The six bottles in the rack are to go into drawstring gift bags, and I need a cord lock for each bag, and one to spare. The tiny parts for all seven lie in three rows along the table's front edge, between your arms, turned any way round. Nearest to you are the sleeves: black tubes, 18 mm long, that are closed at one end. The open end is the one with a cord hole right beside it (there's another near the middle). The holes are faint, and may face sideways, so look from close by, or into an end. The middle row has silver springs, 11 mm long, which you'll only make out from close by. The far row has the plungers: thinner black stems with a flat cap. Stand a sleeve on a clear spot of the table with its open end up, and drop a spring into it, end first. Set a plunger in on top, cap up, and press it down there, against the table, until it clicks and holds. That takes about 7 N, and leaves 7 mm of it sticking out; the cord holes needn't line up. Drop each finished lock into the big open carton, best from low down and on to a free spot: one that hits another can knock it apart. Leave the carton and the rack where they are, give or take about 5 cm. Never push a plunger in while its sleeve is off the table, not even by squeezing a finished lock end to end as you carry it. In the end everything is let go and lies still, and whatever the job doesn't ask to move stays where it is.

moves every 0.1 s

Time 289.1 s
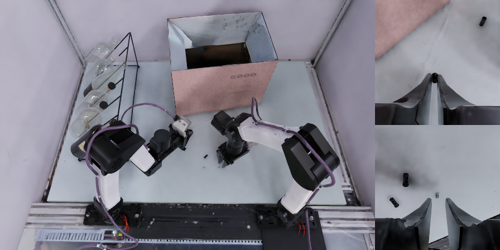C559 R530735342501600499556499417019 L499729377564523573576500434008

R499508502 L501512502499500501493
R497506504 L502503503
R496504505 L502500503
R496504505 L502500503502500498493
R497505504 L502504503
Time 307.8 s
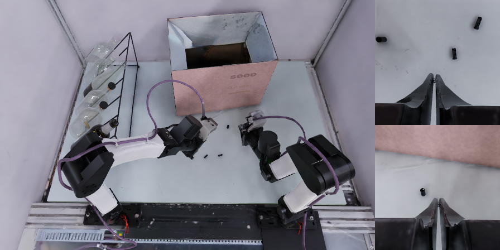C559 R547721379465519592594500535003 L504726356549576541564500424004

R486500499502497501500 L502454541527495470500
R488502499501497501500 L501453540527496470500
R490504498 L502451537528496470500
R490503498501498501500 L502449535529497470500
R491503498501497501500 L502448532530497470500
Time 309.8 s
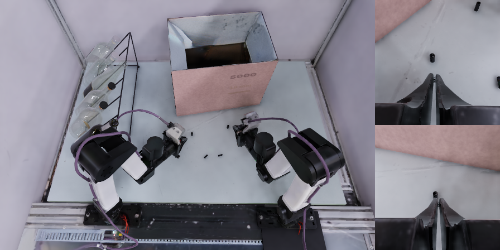C559 R541722379460517590591500541003 L494728369564524573575500434004

R498503498 L502482507506500494500
R499502498 L502482507506500494500
L502482507506500495500
L502482507505499495500
L502484506505499495500
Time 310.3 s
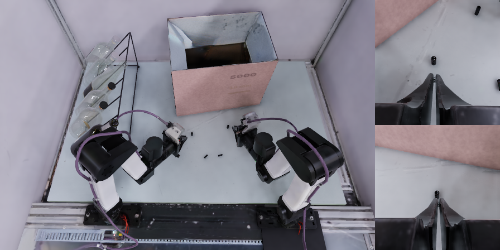C559 R541723379459517590591500541003 L493726370564521574575500434004

L502487505504500496500
L502489504503500497500
L501494502
L502497500
L503497500
L503497500
L503497500
L502497500
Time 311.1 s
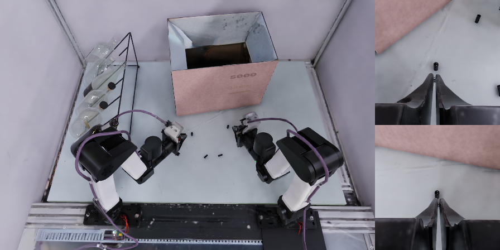C559 R541723379459517590591500541003 L493724371564518575576500435004

L502498500
L502498500
hold
hold
hold
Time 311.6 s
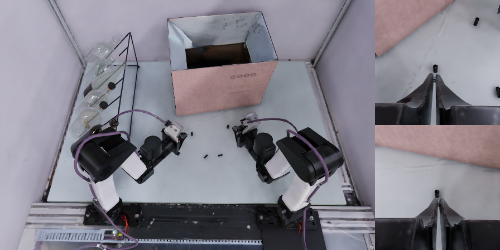C559 R541723378459517590591500541003 L494723371565516575576499435004

L501502500
L501503499
L500502499
L500502500
hold
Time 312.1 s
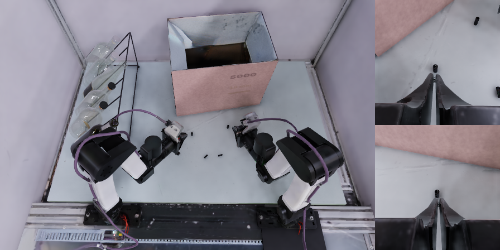C559 R541723378459517590591500541003 L494723371565517574576499435004

hold
hold
R496500508 L506501506
R493500513499500501500 L510501511
R492499516 L511501513499500499500
R491495519 L509508511
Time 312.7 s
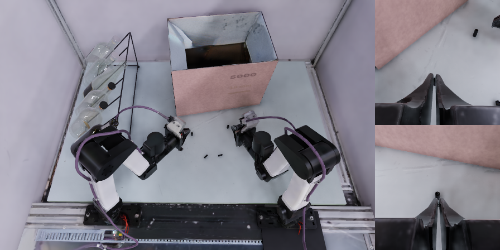C559 R540724380459518589591501541003 L497720375565513575576499434004

R491496517500500502500 L507514507496500502500
R492498515 L506515506496500502500
R493500514 L506513506496500501500
R494499512 L504512505496499501500
R495501510 L503515502496500501500
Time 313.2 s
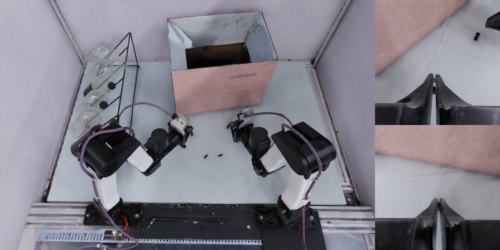C559 R538724384459517590591502541003 L500721378565514575575499434004

R496504509500500501500 L502517501497500501500
R496505508 L500519500497499501500
R496499508 L500514500
R496491509503500502500 L501505501
R496485509504500503500 L500499503
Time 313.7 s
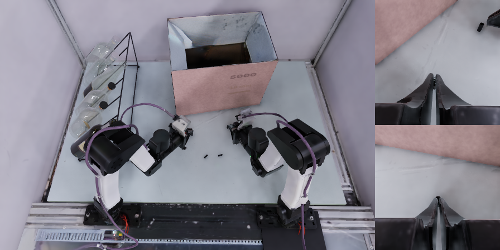C559 R538729384460522589591503541003 L500726378565519574575499434004

R496486509504500503500 L500499502
R496486509504500502500 L500500502
R496486509504500502500
R497488507504500502500 L499501502
R498491504 L499501501
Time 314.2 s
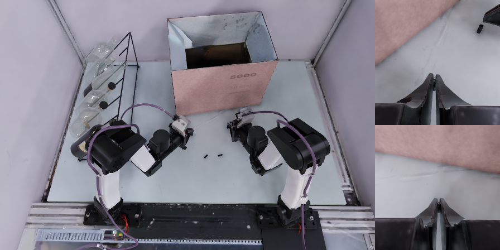C559 R537727386459519589591503541003 L500726378565518574575498434004

R499494501
R499496501
R500496501
R500496501 L499502501
R500497501 L499502500
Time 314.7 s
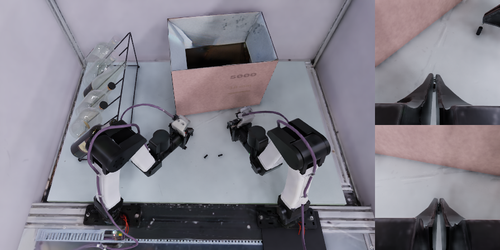C559 R537726386459518590591503541003 L500725378565517574576498434004

R500498500 L499502500
hold
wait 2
R500503500 L500503500
R500506500 L500506499499500501500
R500509500 L500509499
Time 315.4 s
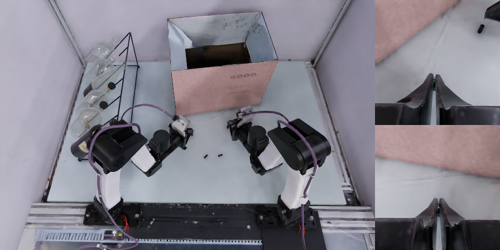C559 R537724387459516590591504541003 L500727378564518574576498435004

R500514500 L500509500
R501518499497500498500 L500507500
R501519499497500498500 L500505501
R501516499 L501503501
R501514499
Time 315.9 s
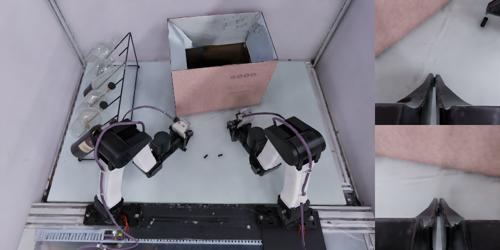C559 R537727387459516590591504541003 L500730378564518574576498435004

R501513499
R501510499
R501510499
R501511498
R501511498497500499500
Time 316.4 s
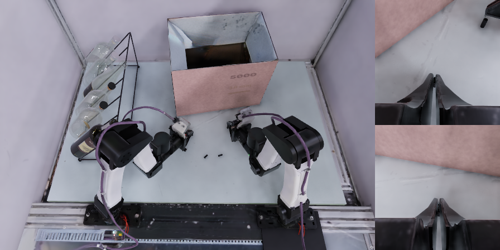C559 R537727387459515590591504541003 L500730378564518575576498435004

R501510498497500499500
R501507499
R501505499
R501505499
R501505498
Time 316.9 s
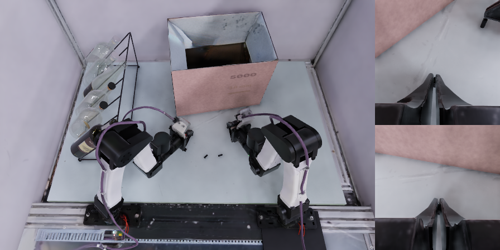C559 R537729387459516590591504541003 L500730378564518575576498435004

R501505498
R501505498
R501504498
R501504498
R501504498
R501504498
R501504498
R501504499
R501504499
R501504498
R501504499
R501504498
R501504499
R500504498
R500499499501500499500
R499495501502500500500
R500494500
R500493500501500499500
R500494500
R500494500
R500494500
R500494500
R500494500
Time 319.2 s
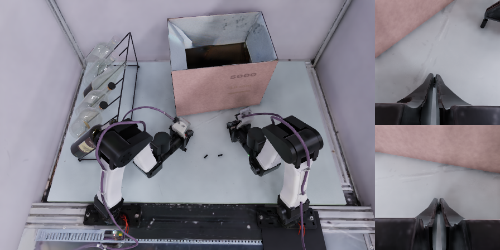C559 R537729387459517590591504541003 L500730378564518575576498435004

R500494501
R500494501
R500494501
R500494501
R500494501
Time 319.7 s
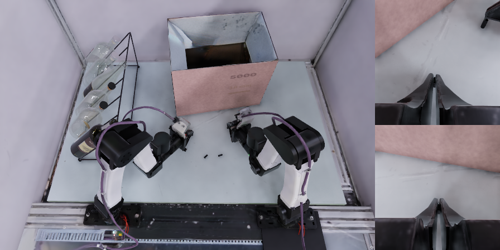C559 R537728386459518589591504541003 L500730378564518575576498435004

R500494501
R500495501
R500495501
R499495501
R499495501
R500495501
R499495501
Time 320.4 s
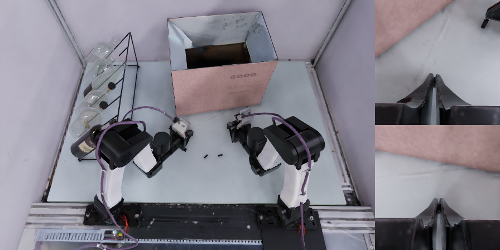C559 R537728386459518589591503541003 L500730378564518575576498435004

R499495502
R499495502
R499496502
R499496501
R499497501
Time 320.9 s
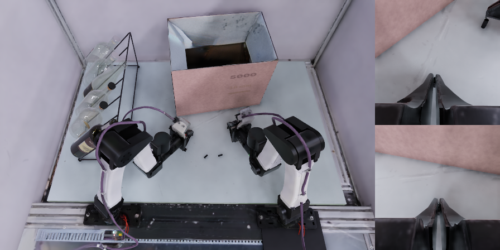C559 R537728386459517590591503541003 L500730378564518575576498435004

R499498501
hold
hold
R500499499498500499500
R501500498497500498500
R501501498497500497500
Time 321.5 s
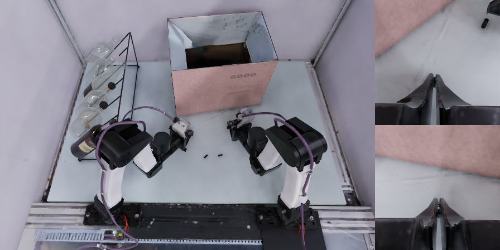C559 R537725387459515590591503541003 L500730378564518575576498435004

R501506498496500497500
R501512497495500497500
R501513497495500497500
R501511498496500498500
R501509498497500498500
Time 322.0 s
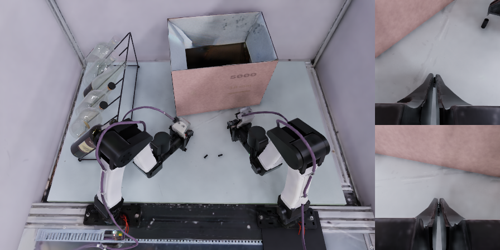C559 R537726386459518589591502541003 L500730378564518575576498435004

R501506499
R500504500
R500503500
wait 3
R500502500
R501504500499500499500
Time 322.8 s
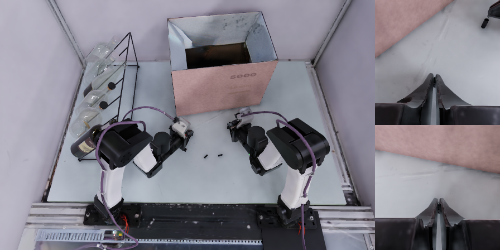C559 R537727386459520589591502542003 L500730378564518575576498435004

R501505500
R500504501
R500505501
R500505501
R500500502
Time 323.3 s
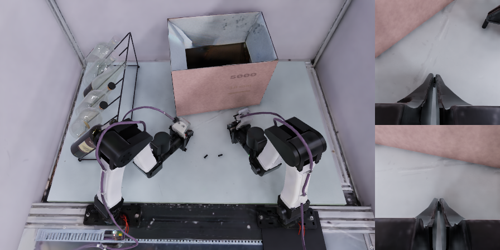C559 R537730385459522589591502542003 L500730378564518575576498435004

R500499502
hold
hold
hold
hold
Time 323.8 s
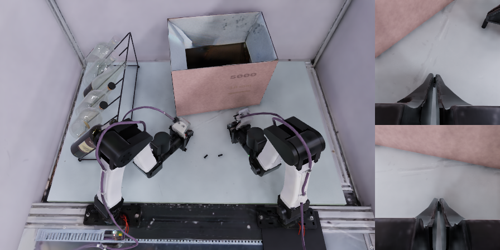C559 R537730386459521589591501542003 L500730378564518575576498435004

R500499501500500500505 L500500500500500500505
R500499501500500500505 L500500500500500500505
R500499501500500500505 L500500500500500500505
hold
hold
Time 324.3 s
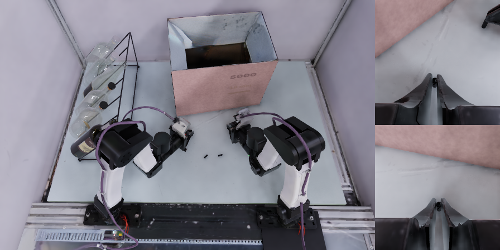C559 R537730386459521589591501542007 L500730378564518575576498435007

hold
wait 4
R500490501499499500500 L500494501
R499480502498498499500 L501489501
R498477499494492496500 L498481499498499502500
R496478496490487494500 L494474496496497503500
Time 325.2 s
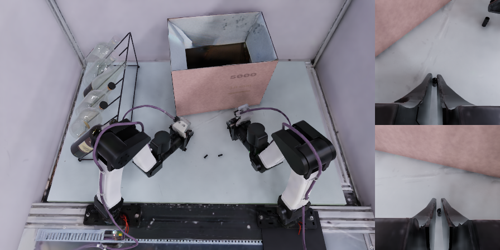C559 R536723387457522588590501544007 L499729378564521574576498435007

R496491490484482491500 L484470488495494504500
R494507483479479487500 L476471480494492505500
R492517475476477485500 L468482471491491506500
R491520471476476484500 L461494465488490508500
R494518474481482488500 L469505473489492507500
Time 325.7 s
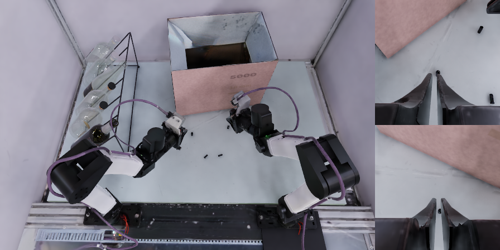C559 R535719386444541572579499562007 L492714371558525578580498441007

R494514473483482488500 L468507473488492508500
R495512472484482488500 L466507471488491509500
R496506478488485491500 L471507475490492507500
R495501478489484490513 L470500473491492506513
R494502475488482488513 L466504472489491507513
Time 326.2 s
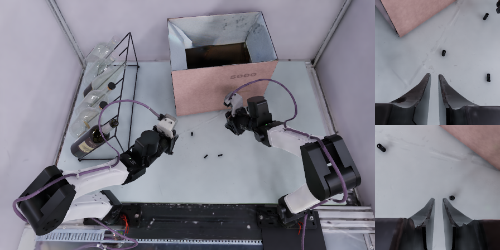C559 R533721380440559554567500574015 L484711363550535579585499447015

R495502479490485491509 L471508476489492507509
R493503476490483489500 L470500475490492505500
R492510470487482487500 L469498474489491506500
R492511473488484489500 L476497480492492505500
R492511473488483488500 L475487479493492503500
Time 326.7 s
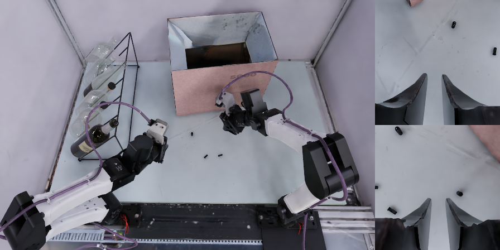C559 R531719376441571539553497585020 L474710354542547578588499453019

R494514469488482486500 L471488476492491504500
R495512473489485488500 L475492481493492504500
R495511473490484487500 L472488478493491503500
R497512472490484484500 L469490476491490505500
R499512477492487486500 L475493481492491504500
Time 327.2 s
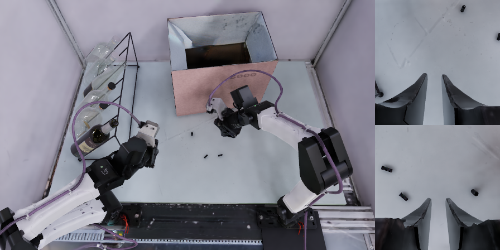C559 R528720370445580524538499593020 L467706347535554576591499459020

R498513475492486484500 L471491478492491504500
R501514474492485482500 L467489477491490504500
R502512479493488485500 L473490481493492503500
R501512478494486484500 L469489481492491504500
R503513476494485482500 L465490480491491505500
